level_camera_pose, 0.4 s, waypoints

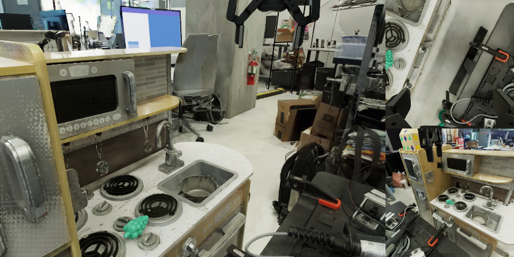R 132 20 470, 0 100 1, 97 0 -24, 85. Camera 478, 1 36 93, 100 -2 0
R533505368500600501597500476085

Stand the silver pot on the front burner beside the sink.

R520531393500600503577502437085
